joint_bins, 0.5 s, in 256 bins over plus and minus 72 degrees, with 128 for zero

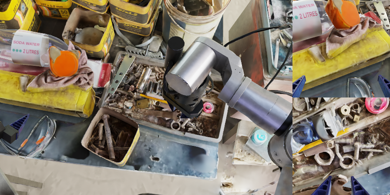R joints -103 -39 75 -75 -102 89 3, 407 -50 91, 0 -1 -100, -54 -84 1, 29. L joints 45 67 58 -123 109 51 118, 344 406 174, 75 -33 -58, -41 -91 -1, 103. Camera 130 13 949, 34 4 -94, 12 -99 0

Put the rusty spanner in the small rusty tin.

111 135 126 143 120 147 137 0 128 128 128 128 128 128 128 255
